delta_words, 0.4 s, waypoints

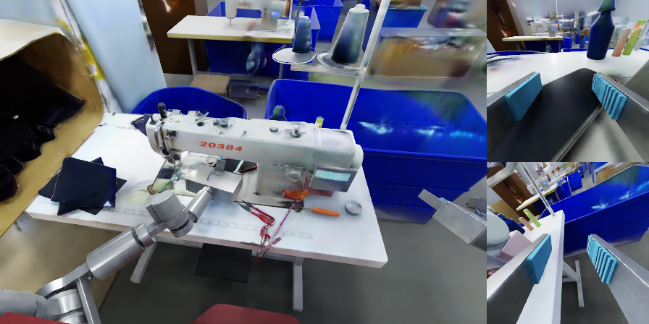R 463 468 328, -3 41 91, 91 39 -15, 44. L -44 552 540, 33 22 92, 94 1 -34, 65. Base. Head 9 46. Camera 586, 0 71 70, 100 0 0

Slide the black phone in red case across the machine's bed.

R right 0 tipaway 0 open 1 L right 2 down 5 near 6 tipaway 1 ccw 3 tipright 1 close 1 B500500500 E499500
